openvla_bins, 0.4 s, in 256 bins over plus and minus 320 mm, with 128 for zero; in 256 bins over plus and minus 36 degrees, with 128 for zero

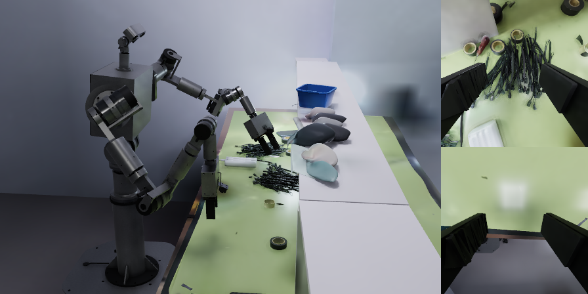R -28 205 1509, 3 94 34, -8 34 -94, 72. L 230 9 2035, 49 87 -1, -52 29 -80, 71. Camera 844, 0 -94 -34

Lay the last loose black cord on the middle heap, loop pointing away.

done
